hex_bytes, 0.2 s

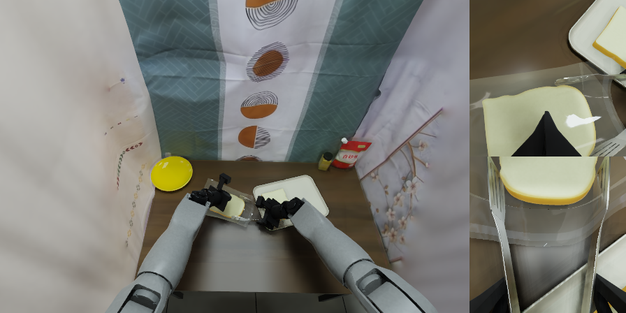R 122 982 397, -58 79 20, 33 0 94, 71. L -24 920 458, 51 73 46, 77 -15 -62, 0. Base. Camera 1003, 0 81 59, 100 -1 0

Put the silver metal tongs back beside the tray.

89683179D7E173B808345800800800800800800FFF800800800
